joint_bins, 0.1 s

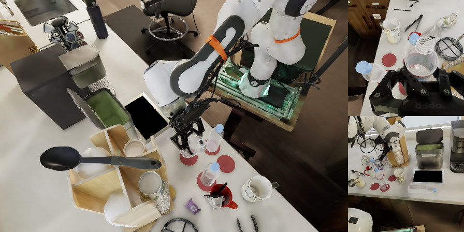R joints -18 15 -3 -111 48 111 57, 597 -59 229, 17 67 -72, 97 -24 0, 60. Camera 878 29 923, -43 -29 -85, -56 83 0

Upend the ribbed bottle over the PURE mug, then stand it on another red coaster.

122 134 128 127 137 122 118 59
